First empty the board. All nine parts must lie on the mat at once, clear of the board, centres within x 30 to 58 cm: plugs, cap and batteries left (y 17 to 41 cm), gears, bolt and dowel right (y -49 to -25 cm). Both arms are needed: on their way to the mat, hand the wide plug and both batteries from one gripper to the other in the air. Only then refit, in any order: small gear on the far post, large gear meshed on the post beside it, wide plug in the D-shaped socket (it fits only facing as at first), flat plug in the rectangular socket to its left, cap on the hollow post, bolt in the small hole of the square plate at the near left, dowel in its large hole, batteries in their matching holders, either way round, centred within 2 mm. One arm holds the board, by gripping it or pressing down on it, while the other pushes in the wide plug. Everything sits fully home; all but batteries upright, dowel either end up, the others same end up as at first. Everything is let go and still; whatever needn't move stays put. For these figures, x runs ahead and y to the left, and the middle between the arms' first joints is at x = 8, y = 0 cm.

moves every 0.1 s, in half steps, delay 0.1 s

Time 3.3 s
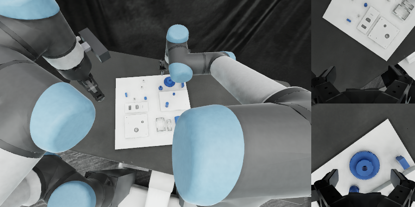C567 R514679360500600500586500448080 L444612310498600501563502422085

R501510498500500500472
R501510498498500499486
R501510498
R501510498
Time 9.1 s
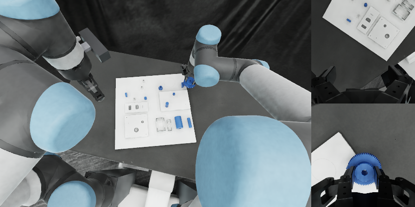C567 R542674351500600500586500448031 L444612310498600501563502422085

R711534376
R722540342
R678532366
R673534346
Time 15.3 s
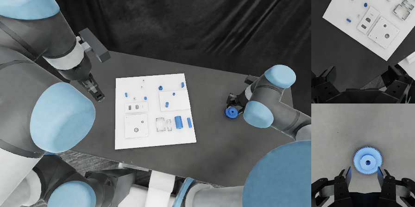C567 R587676314500600500586500448044 L444612310498600501563502422085

R488482511
R494488508
R497490508
R499492507
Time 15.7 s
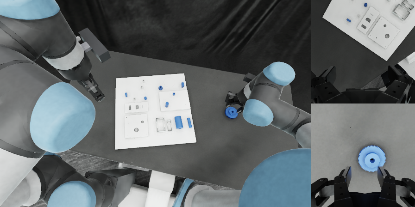C567 R586674315500600500586500448044 L444612310498600501563502422085

R501492506
R501494506
R500496503
hold
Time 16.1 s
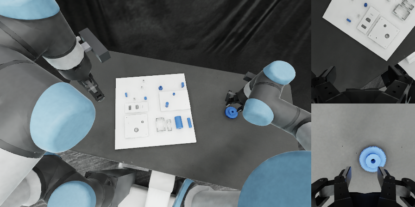C567 R585673316500600500586500448044 L444612310498600501563502422085

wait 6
R488502511
R451502545
R394504592
R319508637
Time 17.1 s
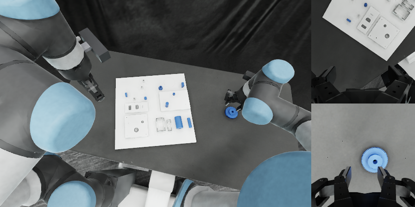C567 R584673318500600501586500448044 L444612310498600501563502422085

R337508621
R275512638
R324512600
R262518607
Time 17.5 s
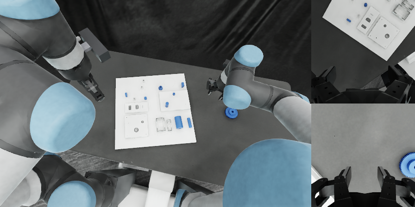C567 R563673333500600501586500448044 L444612310498600501563502422085

R313516578
R254522578
R308518555
R267522550
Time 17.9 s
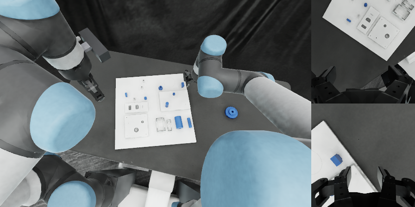C567 R538675344500600501586500448044 L444612310498600501563502422085

R258526535
R282524524
R338520514
R398514506
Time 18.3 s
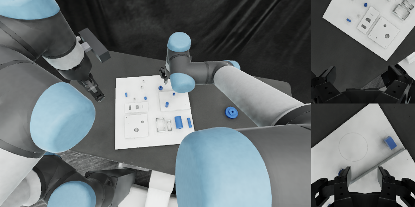C567 R511677349500600501586500448044 L444612310498600501563502422085

R445510502
R474506500
R487506500
R494504501
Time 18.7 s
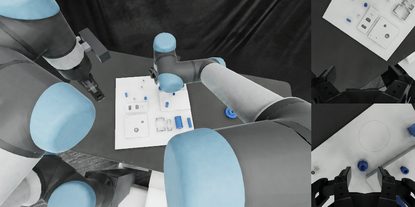C567 R502678350500600501586500448044 L444612310498600501563502422085

hold
hold
R504500501
R506500499
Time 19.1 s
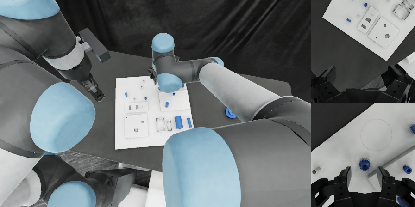C567 R501679350500600500586500449044 L444612310498600501563502422085

R506500499
R504500501
R503500500
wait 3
R501500498499500502486
R500502500499500502486
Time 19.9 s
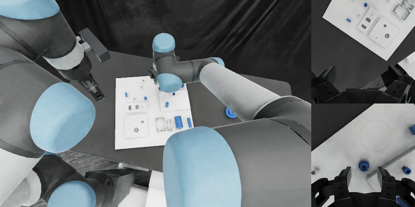C567 R501679350500600500586500448044 L444612310498600501563502422085

R500504500499500502486
R498506499
R498508499500500500494
R498510499
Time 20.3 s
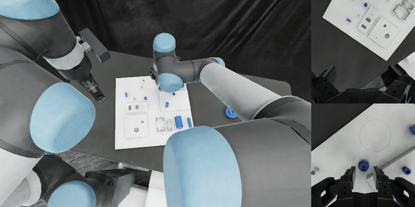C567 R502679350500600500586500448030 L444612310498600501563502422085

R498510499
R499512502
R499512502
R497512500
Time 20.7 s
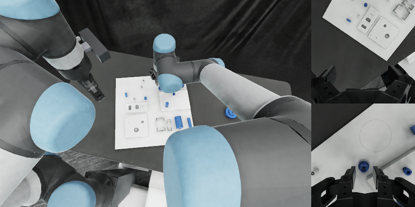C567 R502680350500600500586500448030 L444612310498600501563502422085

R498512499
R498512499
R498514499
R498514499
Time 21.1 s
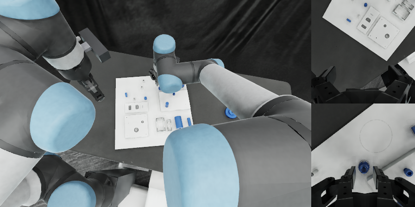C567 R502681350500600500586500448030 L444612310498600501563502422085

R498514499
R498514499
R498514499
R497514500
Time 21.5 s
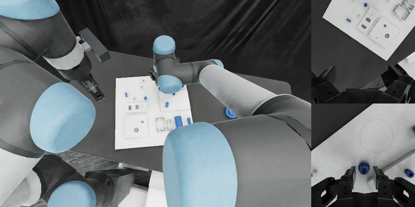C567 R502682350500600500586500448030 L444612310498600501563502422085

R497514500
R497514500
R498512499
R498510499
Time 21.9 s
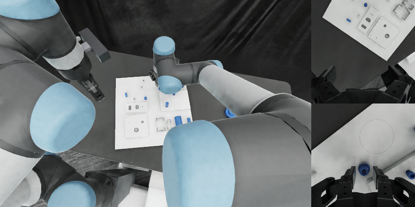C567 R502683350500600500586500448030 L444612310498600501563502422085

R498508499
R498506499
R498506499
R498504499
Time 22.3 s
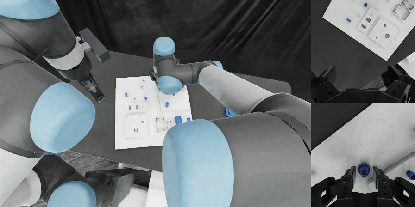C567 R502683350500600500586500448030 L444612310498600501563502422085

hold
hold
hold
hold
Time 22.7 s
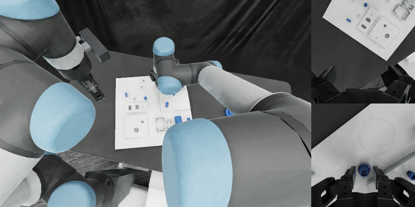C567 R501684350500600500586500448030 L444612310498600501563502422085

hold
R500498500500500500470
R500498500500500500470
R500498500500500500470
hold
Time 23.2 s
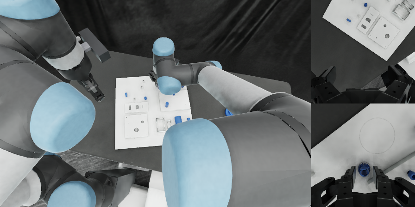C567 R501684350500600500586500448025 L444612310498600501563502422085

R500498500500500500480
R499498502500500500486
R500488503500500500486
R500476503500500500486
R502456501
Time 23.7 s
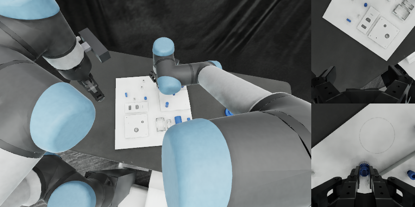C567 R501684350500600499586500448014 L444612310498600501563502422085

R502438501
R508430496
R515428494
R523434487
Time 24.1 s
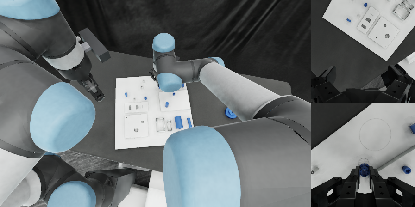C567 R501678349500600499586499449014 L444612310498600501563502422085

R531442484
R526458487
R522474489
R515486494
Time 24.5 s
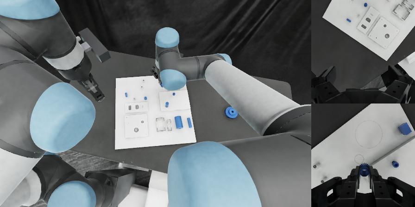C567 R504671348500600499586500449014 L444612310498600501563502422085

R510492497
R507496498
R506498499
R504498498
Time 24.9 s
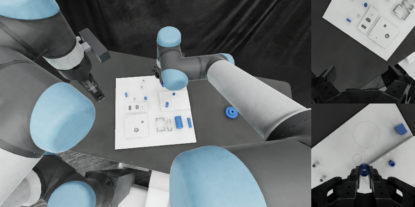C567 R505670347500600500586500449014 L444612310498600501563502422085

hold
hold
hold
hold
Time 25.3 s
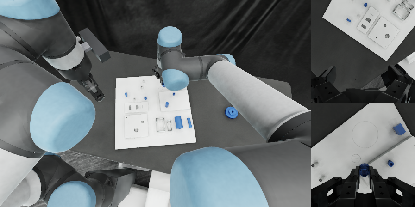C567 R506670347500600500586500448014 L444612310498600501563502422085

hold
R517502498
R567506489
R639512470
R715518441
R778526401
R731524412
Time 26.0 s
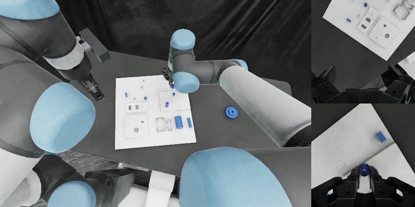C567 R520671344500600500586500448014 L444612310498600501563502422085

R748530375
R676522400
R695530364
R700536329
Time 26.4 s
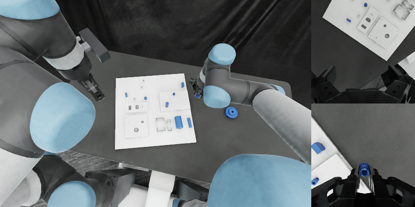C567 R549674331500600500586500448014 L444612310498600501563502422085

R658530355
R651536332
R628536329
R607536332
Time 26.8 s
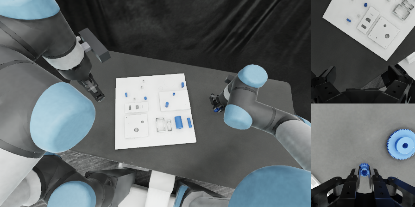C567 R570678313500600500586500448014 L444612310498600501563502422085

R579530361
R549522403
R526514441
R514508470
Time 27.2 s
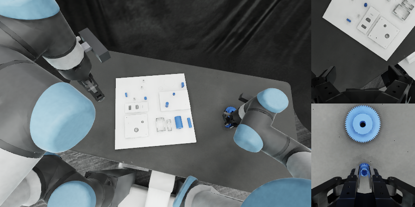C567 R581682297500600500586500448014 L444612310498600501563502422085

R506504487
R502502494
hold
hold
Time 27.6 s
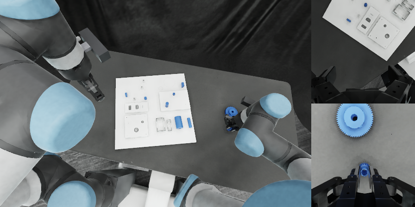C567 R582682293500600500586500448014 L444612310498600501563502422085

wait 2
R499502502
R499504502
R499506502
R499506502
R500508500
R500510500
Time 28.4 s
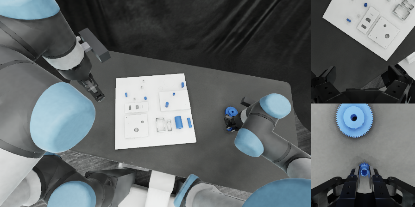C567 R582683293500600500586500448014 L444612310498600501563502422085

R498510499
R498510499
R498510499
R498510499
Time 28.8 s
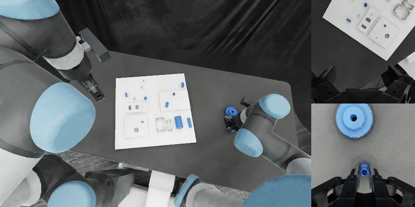C567 R582684293500600500586500448014 L444612310498600501563502422085

R498510499
R498510499
R498508499
R498508499
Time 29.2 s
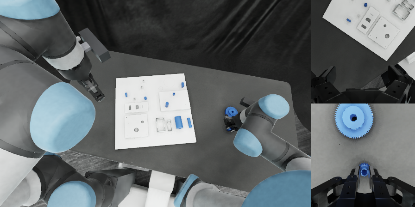C567 R583684293500600500586500448014 L444612310498600501563502422085

R497506498
R497506498
R497504498
R498504499
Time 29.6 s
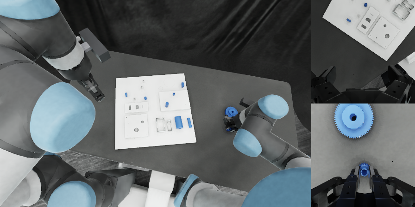C567 R582685293500600500586500448014 L444612310498600501563502422085

hold
hold
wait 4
R500500500500500500516
R502500501500500500516
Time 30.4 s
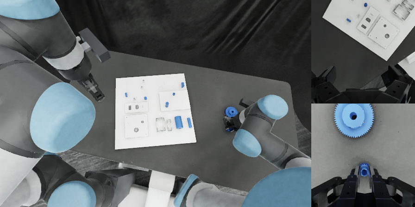C567 R582685293500600500586500448014 L444612310498600501563502422085

R502500501500500500516
R502500501500500500516
R502498501500500500513
hold
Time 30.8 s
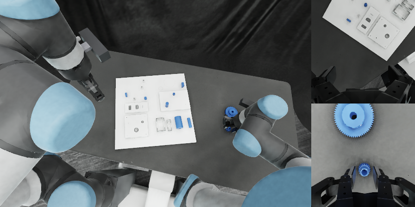C567 R582685293500600500586500448030 L444612310498600501563502422085

R502488501
R502480501
R500460503
R500444503
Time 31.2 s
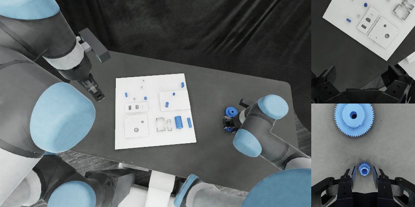C567 R582685293500600499586500448030 L444612310498600501563502422085

R495436509
R489434514
R479442519
R473450524
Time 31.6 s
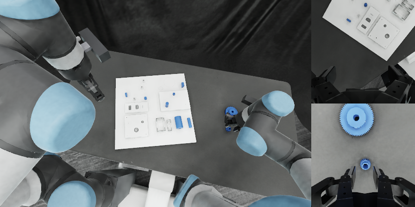C567 R581678293500600499586500448030 L444612310498600501563502422085

R478464521
R485474516
R491484511
R497488508
